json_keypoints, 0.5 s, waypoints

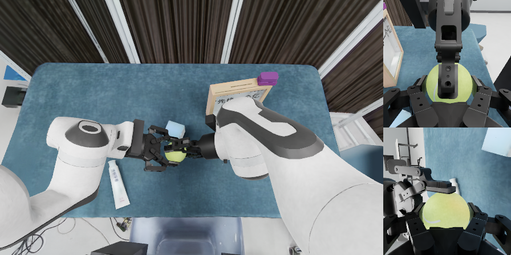R 400 59 202, -7 86 -51, 4 -51 -86, 63. L 399 57 205, 8 -86 -50, -100 -9 1, 64. Camera 222 -7 835, 39 3 -92, 10 -99 1
{"right": {"points": [409.3, -43.8, 262.6, 398.8, 80.3, 237.7, 402.0, 38.1, 165.8]}, "left": {"points": [390.0, 160.3, 265.1, 357.5, 52.8, 205.7, 440.7, 60.4, 205.2]}}

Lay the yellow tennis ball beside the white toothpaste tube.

{"right": {"points": [409.8, -42.2, 263.8, 398.6, 87.5, 249.5, 403.6, 35.4, 158.5]}, "left": {"points": [392.1, 160.1, 260.6, 378.5, 54.9, 200.4, 421.6, 58.2, 200.5]}}
